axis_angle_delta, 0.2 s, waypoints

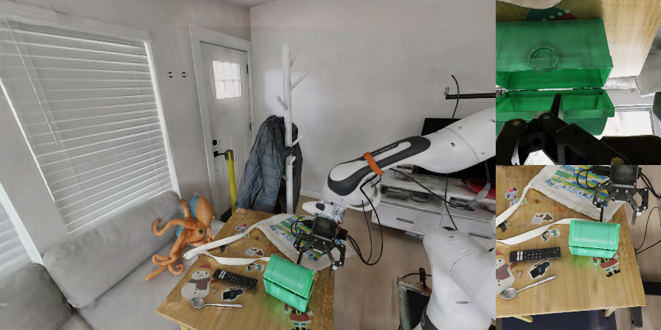R 356 117 93, 5 79 -61, -100 6 0, 87. Camera 262 590 615, 50 -79 -35, -86 -51 -6

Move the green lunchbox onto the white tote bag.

position: -0.3 -2.1 0.3; rotation: -0.48 0.41 -0.78 12.8; gripper: 8.8
